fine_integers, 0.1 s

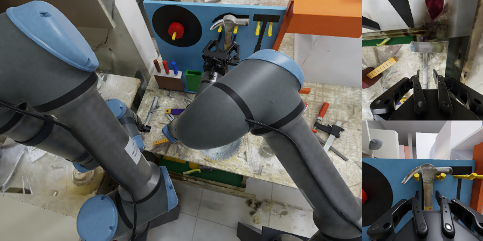R 690 34 707, 99 -13 9, -13 -99 0, 49. L 349 364 445, 13 6 -99, 8 99 7, 39. Camera 97 -13 1296, 35 22 -91, 23 -96 -14
68971,3362,70728,20516,-1315,22496,4888,34924,36355,44475,1284,30136,990,3907

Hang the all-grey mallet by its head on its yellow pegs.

68968,3374,70702,20499,-1320,22512,4824,34802,36327,42837,1266,30142,986,3903
